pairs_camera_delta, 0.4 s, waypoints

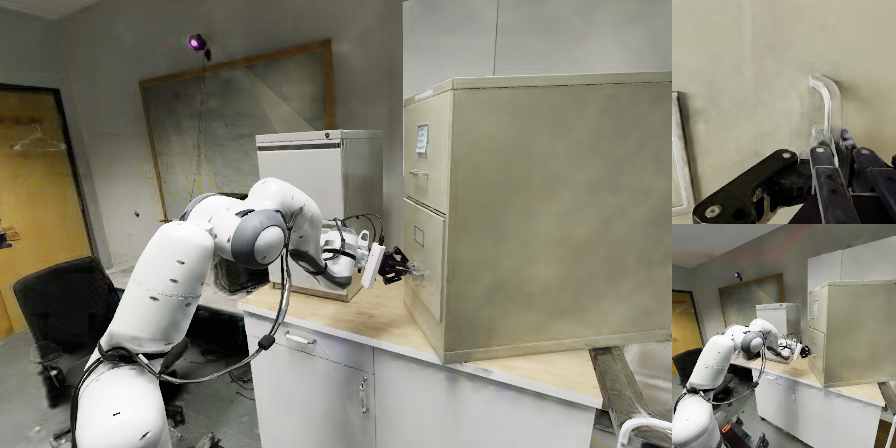R 251 155 1068, 95 26 15, -29 93 21, 12. Camera 640, -5 -97 -24

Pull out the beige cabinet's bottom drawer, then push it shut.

position x=+15 y=-1 z=+2 rotation rx=-0.1 ry=-0.1 rz=+0.0 grip=-12
